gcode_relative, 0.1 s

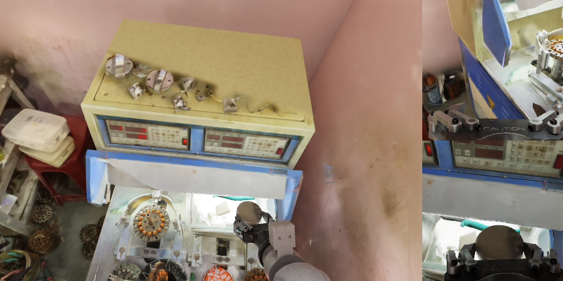R 528 -130 291, 63 23 -74, 34 -94 0, 70. L 300 460 188, 77 -29 -57, -36 -93 -3, 101. Camera 298 -23 979, 54 6 -84, 22 -97 7

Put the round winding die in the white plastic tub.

T1 G91 G1 X3.5 Y0.4 Z-11.0 A-0.1 B1.0 C-0.1 S29.2
